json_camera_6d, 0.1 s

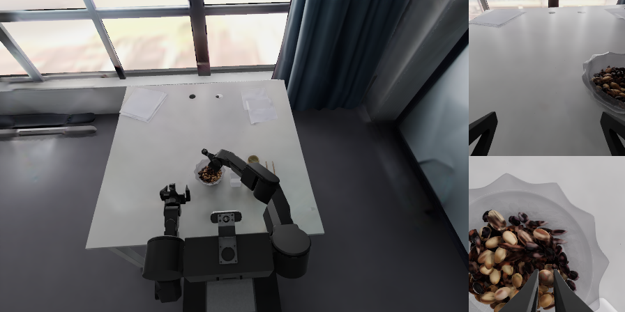R -119 63 1465, -32 35 88, 52 -71 47, 14. L -301 165 1323, -6 -59 80, 100 -3 6, 99. Camera 1321, 0 -55 -83
{"right": {"position": [-0.119, 0.063, 1.465], "rotation": [-0.791, -0.611, -0.045, 0.524, -0.712, 0.467], "gripper": 0.014}, "left": {"position": [-0.301, 0.165, 1.323], "rotation": [0.012, -0.806, -0.592, 0.998, -0.025, 0.055], "gripper": 0.099}}

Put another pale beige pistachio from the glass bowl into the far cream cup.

{"right": {"position": [-0.130, 0.049, 1.453], "rotation": [-0.782, -0.618, -0.075, 0.519, -0.714, 0.470], "gripper": 0.008}, "left": {"position": [-0.301, 0.165, 1.323], "rotation": [0.013, -0.806, -0.592, 0.998, -0.025, 0.056], "gripper": 0.099}}
